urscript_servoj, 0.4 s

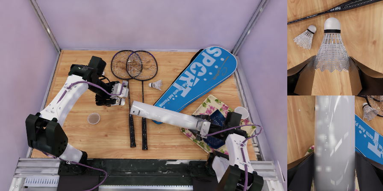R joints -20 51 19 -40 -71 -102, 196 -222 103, 44 84 -32, 83 -25 50, 64. L joints -18 87 80 -70 28 80, 277 167 183, 4 -50 -87, -98 14 -12, 52. Camera -162 14 982, 50 0 -86, 1 -100 1
servoj([-0.3509, 0.8855, 0.3283, -0.6912, -1.2366, -1.7801]) # right
rq_move(68) # right
servoj([-0.3146, 1.5196, 1.3876, -1.2281, 0.4853, 1.3938]) # left
rq_move(102) # left

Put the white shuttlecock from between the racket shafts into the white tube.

rq_move(129) # right
servoj([-0.3440, 1.4807, 1.3770, -1.2414, 0.5214, 1.4221]) # left
rq_move(132) # left
